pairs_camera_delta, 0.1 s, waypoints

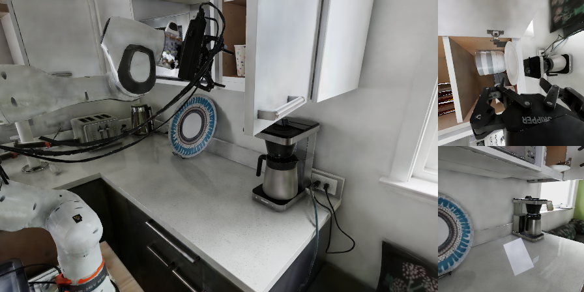R 30 -231 739, 85 8 51, -25 93 26, 87. Camera 643, -2 -93 -36

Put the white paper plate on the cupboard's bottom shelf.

done
